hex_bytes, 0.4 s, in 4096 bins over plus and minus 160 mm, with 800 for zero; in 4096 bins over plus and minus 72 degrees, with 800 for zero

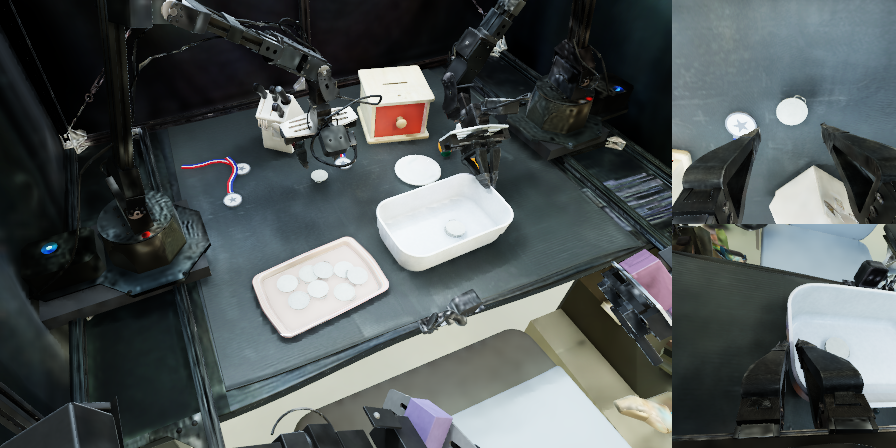R 295 608 671, 27 51 -81, -88 -20 -43, 5. L -35 634 777, 1 100 1, -92 1 -39, 58. Camera 680, 0 73 68, 100 0 0

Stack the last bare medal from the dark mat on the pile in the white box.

800800800800800800FC58087FA7EC80080080011F
